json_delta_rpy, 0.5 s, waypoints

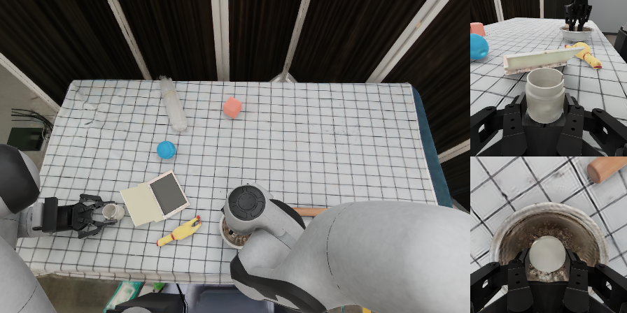R 308 -26 34, 0 0 -100, -57 -82 0, 43. L 323 383 24, 23 -92 -32, -97 -24 -2, 45. Camera 204 -8 830, 38 2 -92, 6 -100 1

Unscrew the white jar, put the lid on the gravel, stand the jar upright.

{"right": {"position": {"x": -0.2, "y": -0.6, "z": 0.2}, "rotation": {"roll": 0.0, "pitch": 0.0, "yaw": 0.1}, "grip": 0.64}, "left": {"grip": 0.99}}
